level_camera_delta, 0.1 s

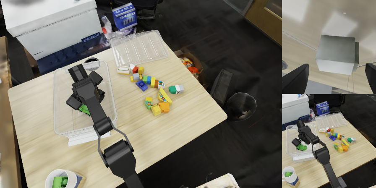R -284 701 396, -41 79 45, -57 16 -80, 58. Camera 749, 0 88 47, 100 0 0

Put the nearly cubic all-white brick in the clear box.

R508465490500500500501
